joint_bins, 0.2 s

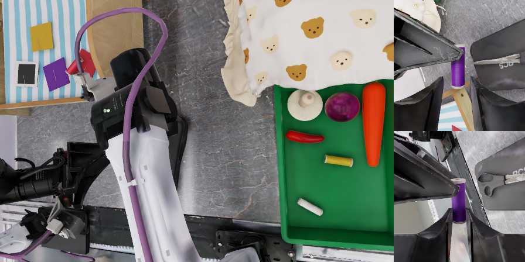R joints 22 107 97 -79 -58 -19, 243 -56 226, -31 80 -52, 51 -32 -80, 19. L joints -47 80 68 -30 26 77, 245 -18 233, 14 -80 -59, -65 38 -66, 36. Camera 301 -349 675, -1 29 -96, 1 -96 -29

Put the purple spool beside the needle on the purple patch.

128 128 128 128 129 128 16 128 128 128 128 128 128 108
